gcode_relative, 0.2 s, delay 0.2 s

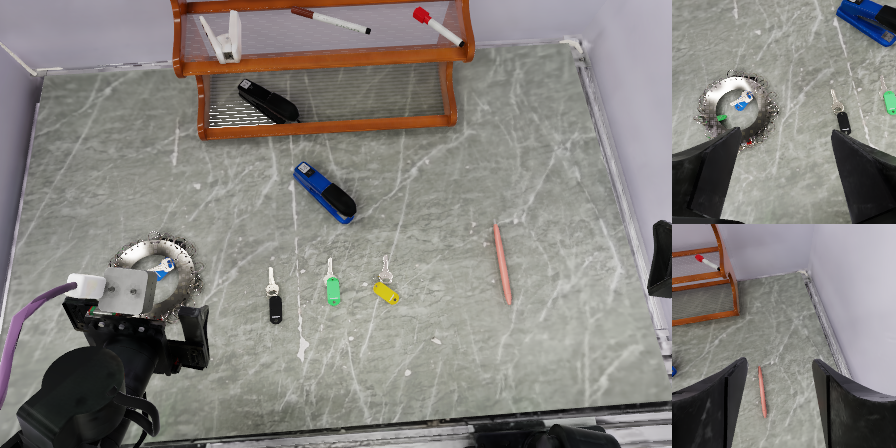R 243 -359 354, 96 -20 -21, -20 -98 0, 62. L 234 208 193, 85 -13 -51, -18 -98 -5, 88. Camera 147 -5 748, 31 -1 -95, -7 -100 -1

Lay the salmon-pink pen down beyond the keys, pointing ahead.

T1 G91 G1 X0.0 Y0.0 Z0.0 A0.0 B0.0 C0.0 S62.4
T2 G91 G1 X-0.1 Y-1.1 Z0.4 A0.0 B0.0 C0.0 S89.6
